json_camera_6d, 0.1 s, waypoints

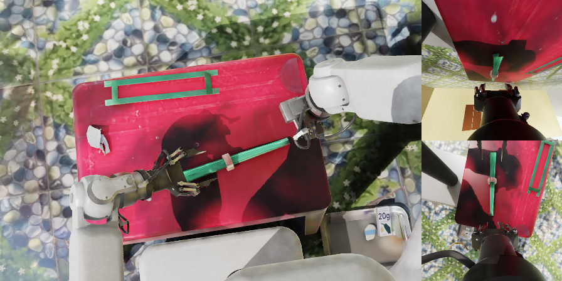R 216 -28 1311, -6 26 96, -39 -90 22, 39. L -6 60 1294, 80 -20 57, -39 -90 22, 69. Camera 1357, 0 -23 -97
{"right": {"position": [0.216, -0.028, 1.311], "rotation": [-0.920, 0.362, -0.150, -0.388, -0.896, 0.215], "gripper": 0.039}, "left": {"position": [-0.006, 0.060, 1.294], "rotation": [-0.462, 0.394, 0.794, -0.385, -0.896, 0.221], "gripper": 0.069}}

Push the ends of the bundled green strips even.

{"done": true}
